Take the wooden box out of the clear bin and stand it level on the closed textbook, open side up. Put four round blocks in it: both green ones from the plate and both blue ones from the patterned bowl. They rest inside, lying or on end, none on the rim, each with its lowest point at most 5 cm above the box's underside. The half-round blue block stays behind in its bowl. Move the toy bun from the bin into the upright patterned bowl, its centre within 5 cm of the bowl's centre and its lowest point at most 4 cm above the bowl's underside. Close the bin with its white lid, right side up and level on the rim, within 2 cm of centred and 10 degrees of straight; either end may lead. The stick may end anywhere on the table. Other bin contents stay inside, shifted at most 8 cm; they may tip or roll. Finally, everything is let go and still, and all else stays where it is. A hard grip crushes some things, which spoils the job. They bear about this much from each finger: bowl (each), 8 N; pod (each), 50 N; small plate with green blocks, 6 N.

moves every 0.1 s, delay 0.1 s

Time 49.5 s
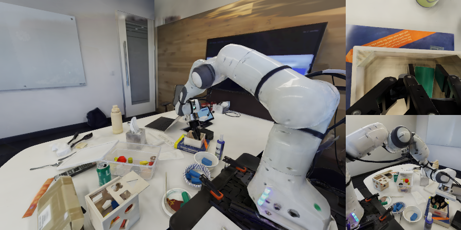C520 R553634478529590468456483412035e544501405

hold
hold
hold
hold
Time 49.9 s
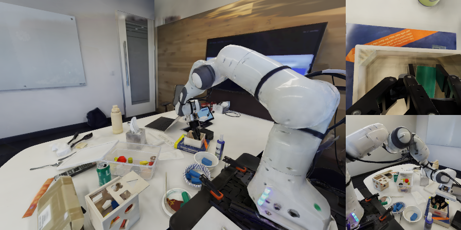C520 R553635479529590468456483412035e544502405

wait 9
R496487503
R492475507
R488462511
R486452513
R486453507499502499506
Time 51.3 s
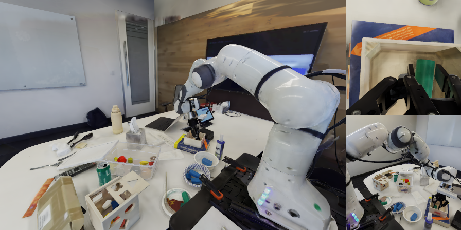C520 R550628482529590468456483412035e544500405

R487459501500503499506
R488473487501505498500
R488483475501506497500
R486491456502509496500
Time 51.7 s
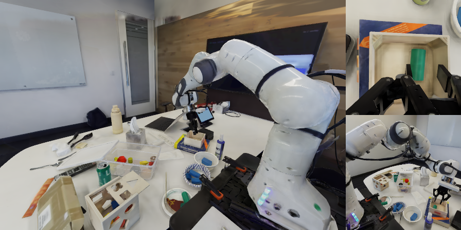C520 R545619483528590468452485414041e543495402

R484495442504511495500
R481497427506514495500
R478497416508517495500
R476496405509519495500
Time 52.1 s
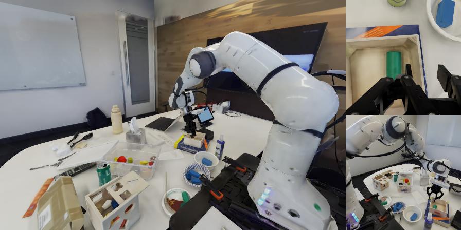C520 R538620468531590468441492420041e537487395

R476495399510521495500
R476495396510522495500
R478495396510523495500
R479495398510523495500
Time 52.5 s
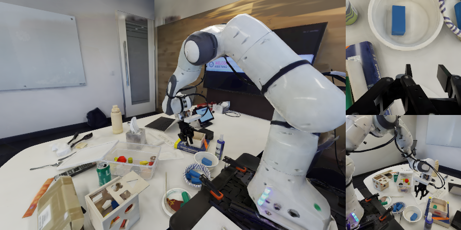C520 R528622441532590470426504433041e530477380

R480494400511523495500
R480495402511523496500
R480495403511523496500
R480495408510522496500
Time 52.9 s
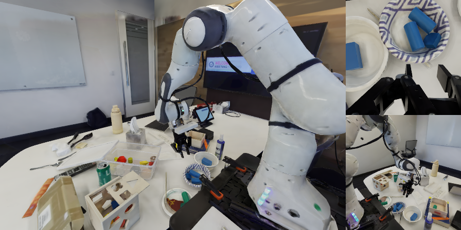C520 R519623412532590472414515451041e526469365

R481496413510521496500
R485496426509519497500
R488496437508517498500
R493496451506514499500
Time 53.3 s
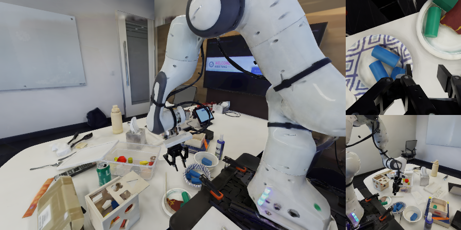C520 R511624388533591474408525468041e525464353

R495495460505512499500
R500495475504509500500
R502495486503506501500
R504495494502504502500
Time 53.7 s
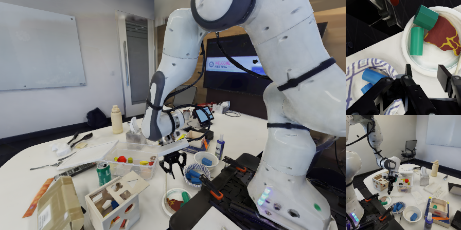C520 R509624379534591475407528477041e524463347

R505495497501503503500
R505495497501503503500
R505495497501502502500
R505495497
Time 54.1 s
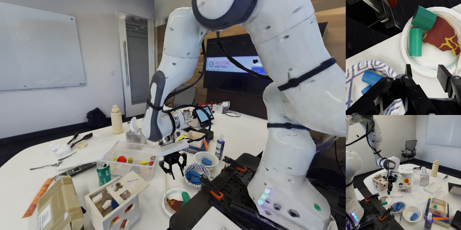C520 R509624379532591475406527479041e525462347

R503496498
R502497499
hold
hold
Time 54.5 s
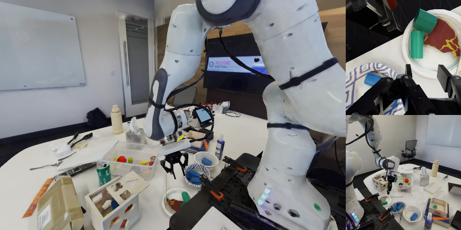C520 R510622378531592475406527480041e526461346

hold
R500502501
R500502501
R500502502
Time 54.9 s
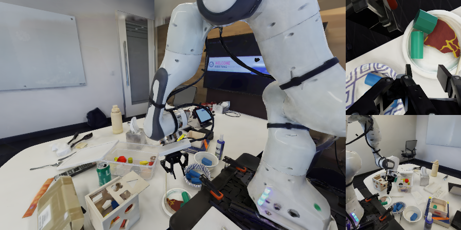C520 R510622378531592475406527480041e527461346

R500502502
R500502501
R500502501
R499502501
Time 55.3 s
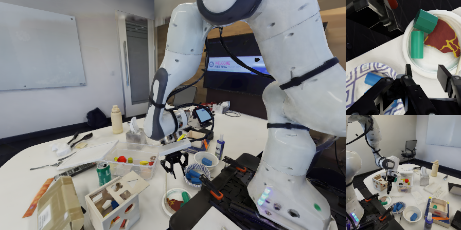C520 R510623378532592475406527479041e526461346

R499502501
R499502501
R499502501
R499502501
R498501501
R498501501
R498500500
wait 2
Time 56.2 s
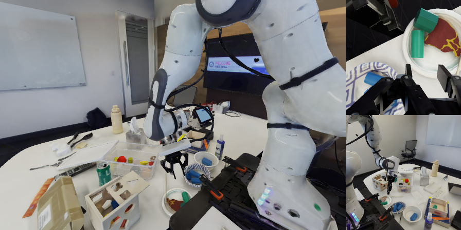C520 R510623379531592475406527479041e526461346

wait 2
R503511497501500501500
R506523494503500501500
R511537491505499501500
R516546489507498501500
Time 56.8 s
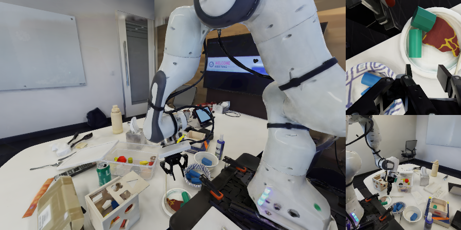C520 R510627378530593477405526480041e523464346

R518546490507498501500
R518543491506498501500
R515533494503498501500
R512525496
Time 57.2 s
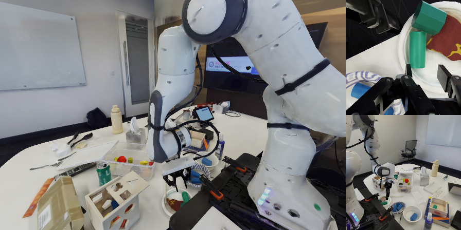C520 R514640374530594485406527479041e517472346

R508517498
R504514499
R502512499
R502511498
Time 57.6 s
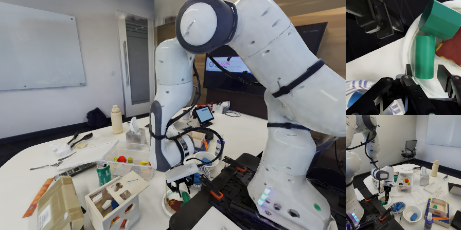C520 R517645374530594485406527479041e514477348

R501508498
R499505499
R498502499
R497501500
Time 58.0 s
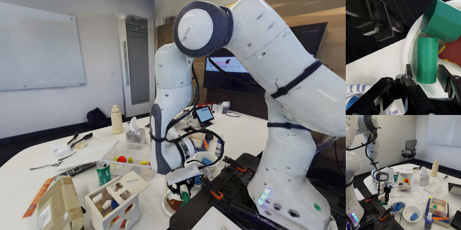C520 R518647373530594485406527479041e514478349

R498500500500501501460
R498500500500501501460
R499500500500501501462
R499500499500500500471
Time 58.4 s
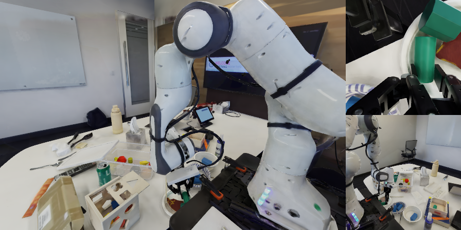C520 R517647373530594485406526479029e514478349

R500500500500500500471
R500499500500500500471
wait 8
R501487503
R502474506
R503455510
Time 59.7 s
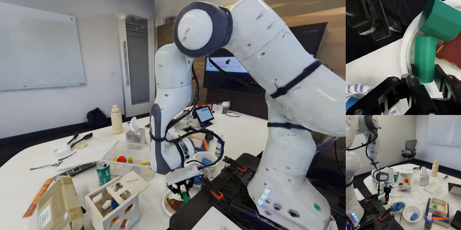C520 R517647374529595485405526480029e515476349

R506439511
R509435511
R511438510498502500490
R514450516499505501490
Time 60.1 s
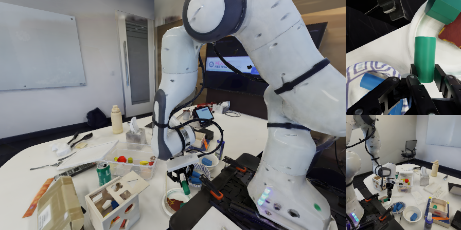C520 R517633382528595487405525479029e521467348

R517461524499507502490
R521469540499510503490
R523474553498511504490
R525476568498513507490
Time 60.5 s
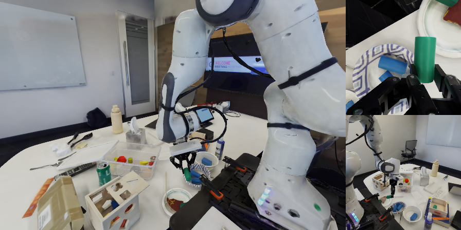C520 R521624394523596486403521487029e529460352

R524476579498514508490
R521478585498515510490
R518481588498515510490
R516487588498515511490
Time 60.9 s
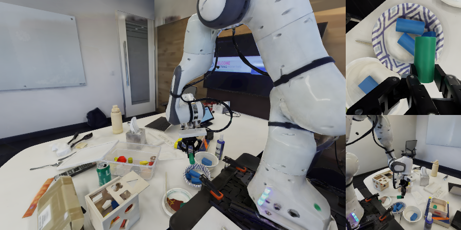C520 R530617423510598485401511505029e537459366

R514493589498515511490
R514500590498515510490
R514506591498514510490
R512510592498514510490
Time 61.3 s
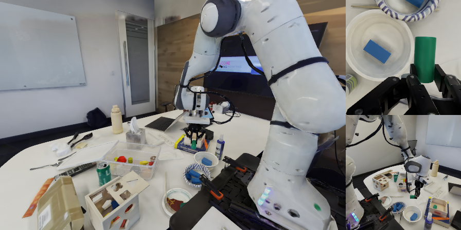C520 R538613451496599486402499522029e544463381

R512512593498514510490
R510512591498513510490
R509512589498513510490
R506512579499511509490
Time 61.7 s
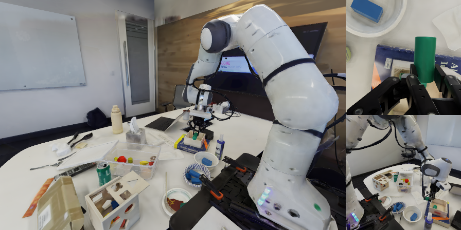C520 R545614478484598488408489536029e550473394

R503512570499509508490
R499511554498507506490
R496510542497506505490
R492508526497504503490
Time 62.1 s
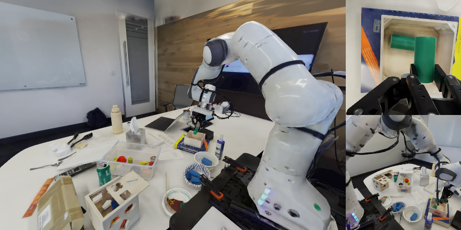C520 R548615493477597491411483542029e554481402

R490507514497503502490
R489506505497502501490
R489504501497502500490
R490503499497502500490
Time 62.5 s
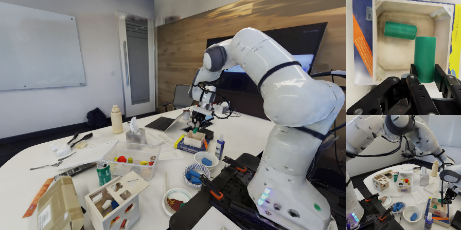C520 R548616497476597491412482543029e556485405

R492502499497501500490
R494502499
R496502499
R499502499
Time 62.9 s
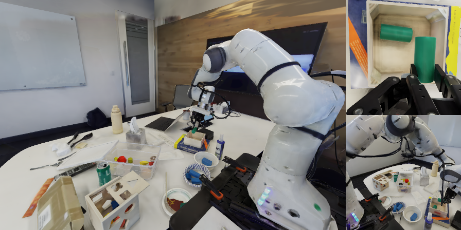C520 R546617497475596489412482545029e555486405

hold
hold
R502499499
R502499500
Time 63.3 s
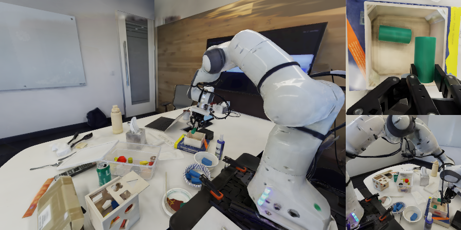C520 R545617497475596489412483545029e555487405

R502499499
hold
hold
hold
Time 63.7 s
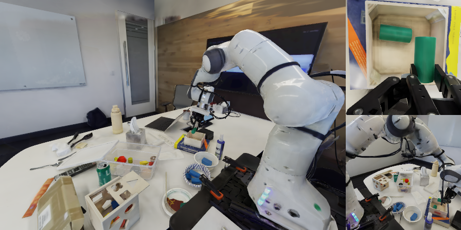C520 R545618497476596488412483544029e554488406

R496510501
R492520503
R490530503
R488537503
R489536503
R490532504502501501490
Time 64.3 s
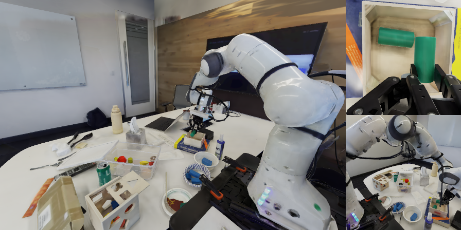C520 R543626495477596486411485544029e553492407

R492525505503502502490
R493520506503502502490
R495512507503502502490
R496508507503502502490
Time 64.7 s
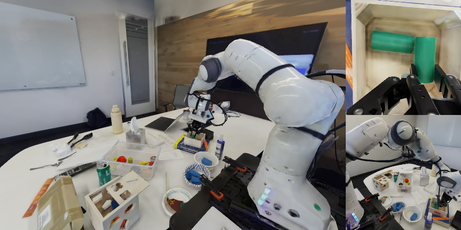C520 R542632494478596486411486544029e552496408

R497504508503502502514
R497502508503502502507
R497502508503502502507
R497502508503502502500
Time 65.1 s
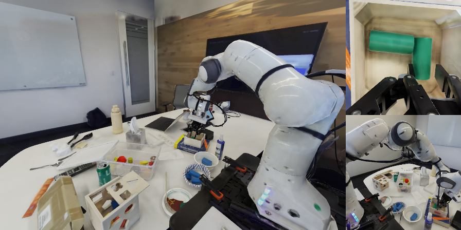C520 R542632494478597487411485544035e552497408

R498502506502501502500
R499502504
R500501502
hold
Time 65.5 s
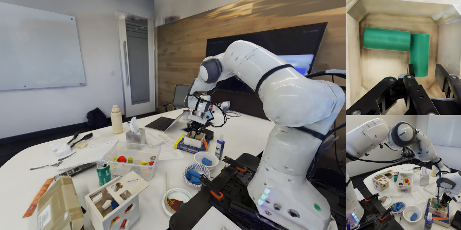C520 R541633496476596489412483545035e553497408

hold
hold
hold
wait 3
R503488501
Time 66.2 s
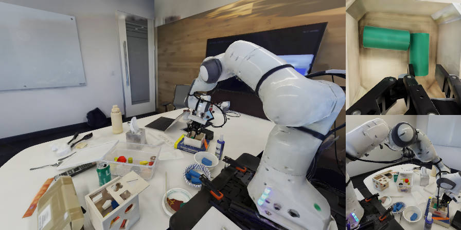C520 R541633496476596489412483545035e554497408

R507475502
R510462502
R512452500
R510454489498496499506
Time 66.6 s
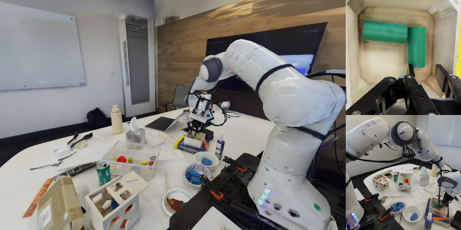C520 R542627500475597492412481545035e554494408

R508460477496494497506
R501473459495489495500
R496484447495485492500
R490492431494478490500
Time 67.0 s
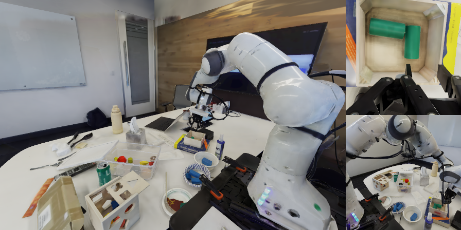C520 R542620494479597487407485535042e552487404

R487495421495474488500
R485496410495469485500
R484495403496465484500
R484494397496462483500
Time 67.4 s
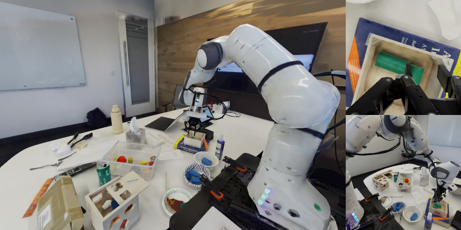C520 R533622472498598479400499504042e543480395

R484494395496461483500
R486493395496461483500
R488493396497461484500
R490492402497462485500
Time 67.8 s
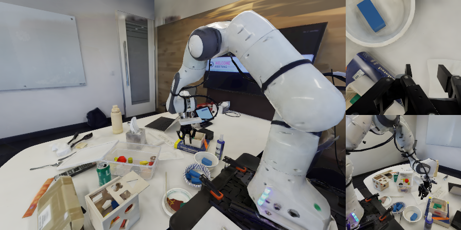C520 R525624446520596478406512468042e533474382

R491492408497464485500
R495491421498469487500
R497491434499474489500
R502491450500480491500
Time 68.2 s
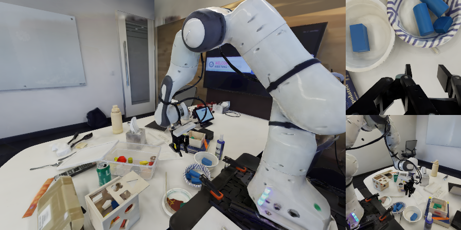C520 R518625421539591485426521436042e525471367

R504490461500485492500
R507490477501491495500
R509489488501496497500
R511489495
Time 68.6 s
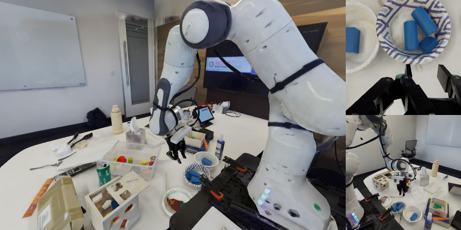C520 R516626412545589490437524426042e523470360

R511489498
R511489498
R510489498
R508490497
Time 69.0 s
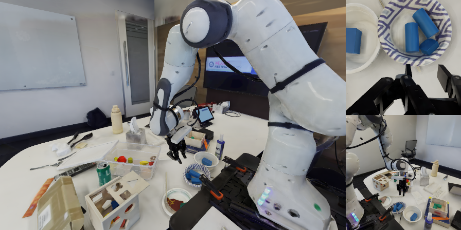C520 R518625412546588491437525426042e523469360

R505493497
R502496498
hold
hold
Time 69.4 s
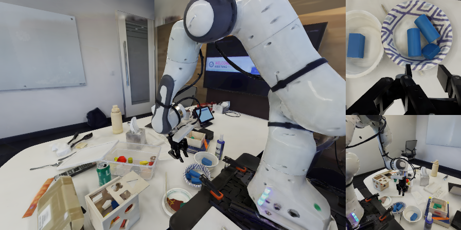C520 R519622411546588491437525427042e525467359

R499502501
R499502501
R499502501
R499502501
R499502501
R500502501
R500502501
R500502501
R500502501
R500502502
R500501502
hold
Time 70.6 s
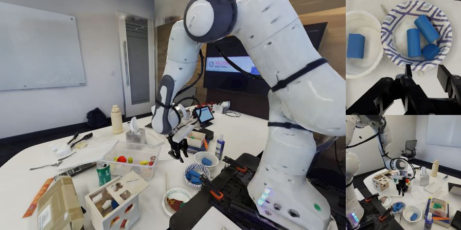C520 R519623411546588491437526427042e525467359

hold
hold
hold
hold
hold
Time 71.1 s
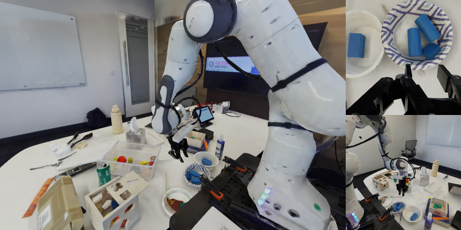C520 R519623411546588491437526427042e525467359

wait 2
R508507498498499505500
R515514496495498510500
R526522493492497516500
R533527490490497520500
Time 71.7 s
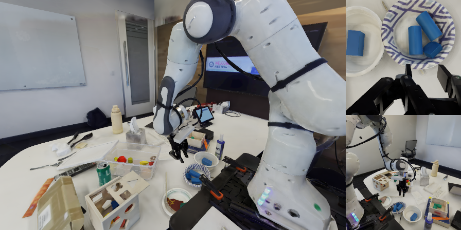C520 R521626412541591491437521425042e526467363

R536527489489496522500
R535524488489496523500
R527519489491496520500
R521515490493497517500
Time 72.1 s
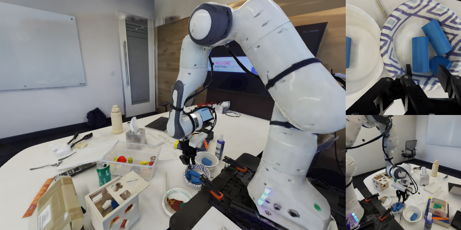C520 R532636410524595482437501422042e534468376

R511513491496498512500
R504513490498498508500
R500513489499498505500
R498513489500498504500
